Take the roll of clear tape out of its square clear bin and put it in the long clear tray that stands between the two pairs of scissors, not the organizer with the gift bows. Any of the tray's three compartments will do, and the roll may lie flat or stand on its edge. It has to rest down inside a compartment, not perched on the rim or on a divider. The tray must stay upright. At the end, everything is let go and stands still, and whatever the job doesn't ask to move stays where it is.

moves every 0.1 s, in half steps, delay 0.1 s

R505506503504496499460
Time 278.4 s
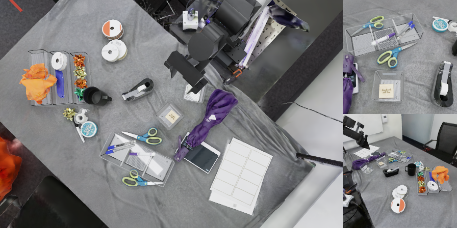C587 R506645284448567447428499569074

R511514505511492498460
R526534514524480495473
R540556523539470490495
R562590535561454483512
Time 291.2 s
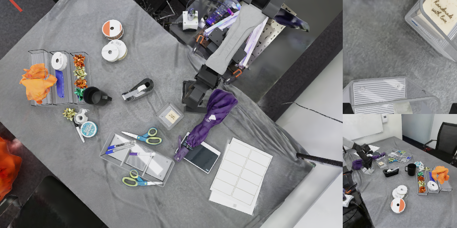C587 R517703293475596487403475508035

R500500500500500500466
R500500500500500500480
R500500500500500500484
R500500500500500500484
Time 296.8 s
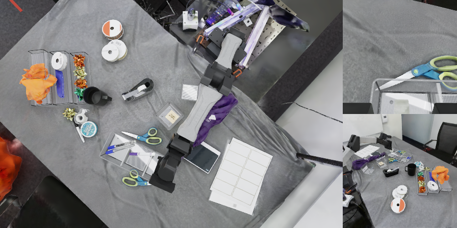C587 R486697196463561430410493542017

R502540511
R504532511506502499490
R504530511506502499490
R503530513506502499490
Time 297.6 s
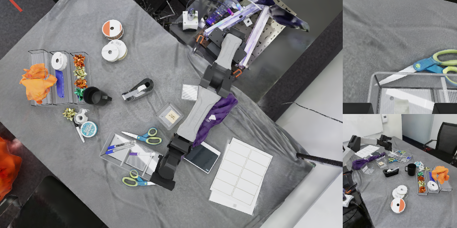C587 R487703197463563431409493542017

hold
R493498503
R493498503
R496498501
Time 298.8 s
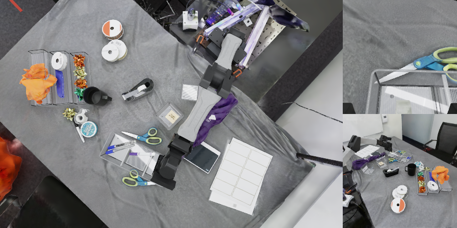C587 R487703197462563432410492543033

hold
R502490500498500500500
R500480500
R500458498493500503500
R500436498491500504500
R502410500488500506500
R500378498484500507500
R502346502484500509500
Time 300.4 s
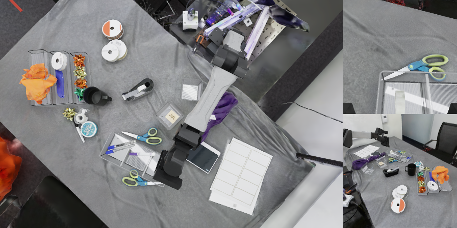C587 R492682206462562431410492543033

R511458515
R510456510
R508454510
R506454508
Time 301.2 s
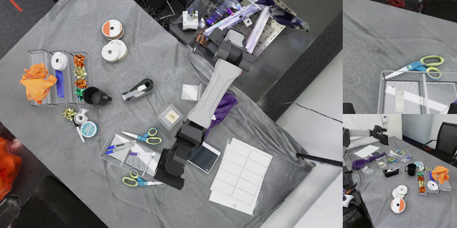C587 R493675208462562431410492543033

R500514500
R500512498
R500510498
R498510498
R498510498
R500510498
R500510498
R500510498
R500508498
R498508498
R500508498
R500508498
R498508498
R498508498
R498506498
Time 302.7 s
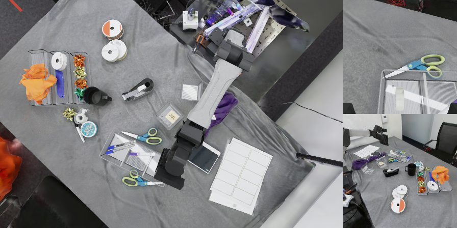C587 R493677208463563432410492542033

hold
R498494498
R498492498
R498492498
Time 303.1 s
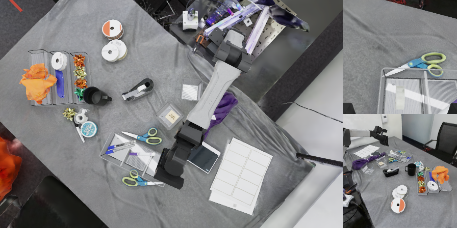C587 R493678208463563432410492542033

R498494500
R500496500
hold
hold
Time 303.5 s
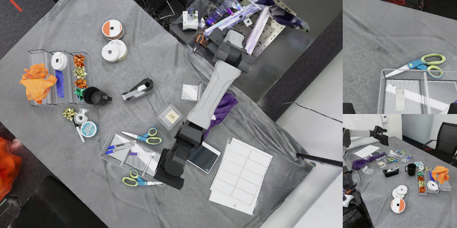C587 R493677208463563432410492542033

hold
hold
hold
hold
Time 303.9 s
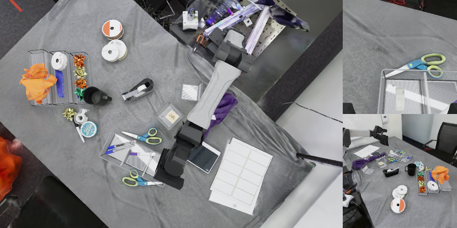C587 R493677208463563432410492542033

hold
hold
hold
hold
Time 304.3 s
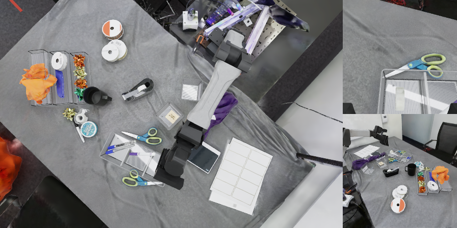C587 R493677208463563432410492542033

hold
hold
hold
hold
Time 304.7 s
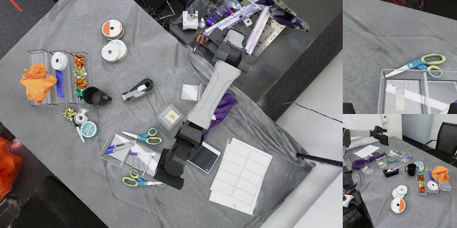C587 R493677208463563432410492542033

done
